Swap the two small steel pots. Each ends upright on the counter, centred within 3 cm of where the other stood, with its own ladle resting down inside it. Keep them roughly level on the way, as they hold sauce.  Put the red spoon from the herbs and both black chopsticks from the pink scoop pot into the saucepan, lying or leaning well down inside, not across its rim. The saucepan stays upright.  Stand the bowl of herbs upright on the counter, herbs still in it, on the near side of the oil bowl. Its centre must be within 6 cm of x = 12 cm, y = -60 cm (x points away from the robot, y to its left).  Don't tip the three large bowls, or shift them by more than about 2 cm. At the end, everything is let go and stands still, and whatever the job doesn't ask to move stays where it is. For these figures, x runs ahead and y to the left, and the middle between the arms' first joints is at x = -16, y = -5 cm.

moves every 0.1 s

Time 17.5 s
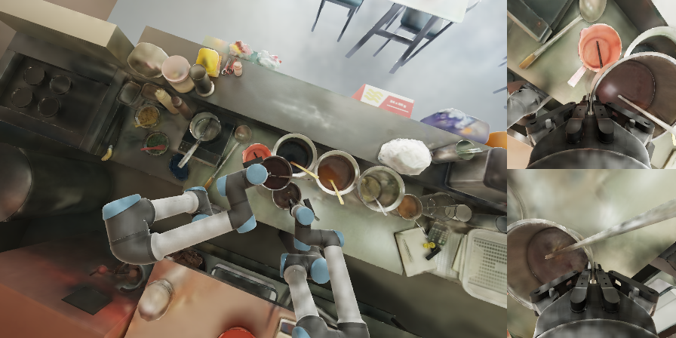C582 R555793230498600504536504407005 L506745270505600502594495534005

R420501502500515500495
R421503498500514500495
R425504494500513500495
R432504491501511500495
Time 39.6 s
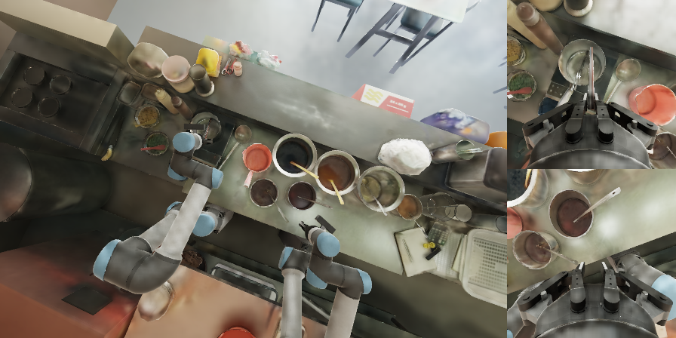C582 R566751207499600501574502433034 L433748321501596528600499497013

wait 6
L499505500
L499511501
L499517501
L499521501
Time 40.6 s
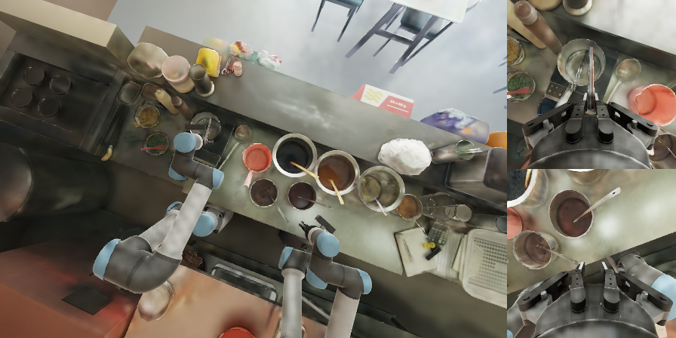C582 R566751207499600501574502433034 L433750321501596529600499497013

L499521501
L499522501
L498523501
L498524501
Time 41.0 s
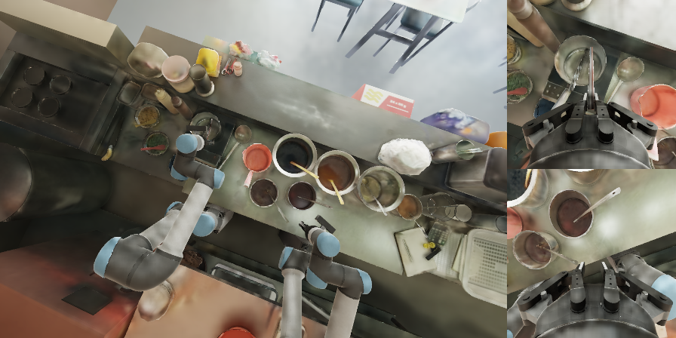C582 R566751207499600501574502433034 L433755321502596529600499497013

L498526500
L498526500
L498527500
L498526500
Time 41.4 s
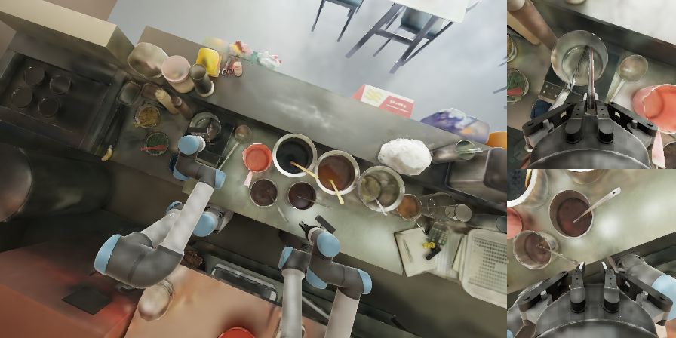C582 R566751207499600501574502433034 L433761321501596529600499497013

L498526501
L498526501
L498526501
L497526501
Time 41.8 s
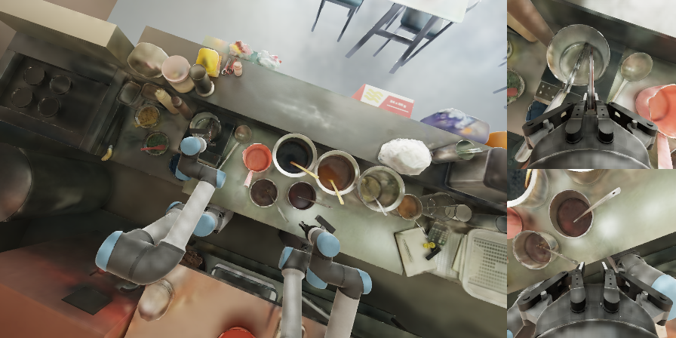C582 R566751207499600501574502433034 L433767322501596529600499497013

L497523500
L498517500500500500515
L498512499500500500515
L498507499500500500515
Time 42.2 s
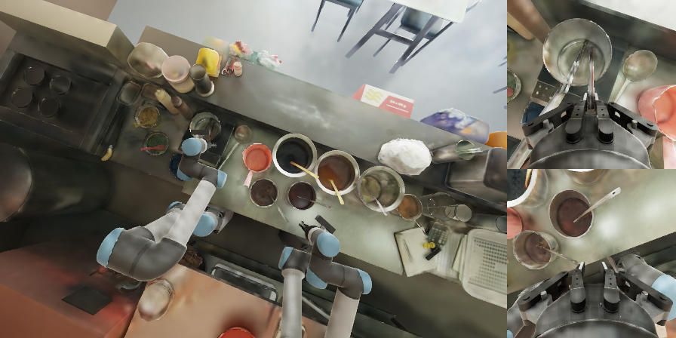C582 R566751207499600501574502433034 L433771322501596529600499497014

L498505499500500500515
L498503500500500500513
L498502500
L499502500
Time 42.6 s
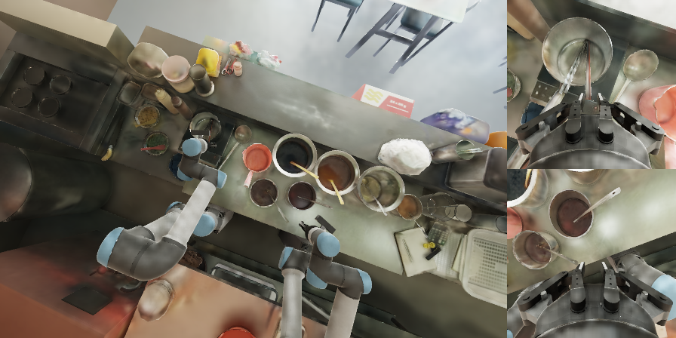C582 R566751207499600501574502433034 L432771322501596529600499497028

hold
hold
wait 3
L500485500
L500471500
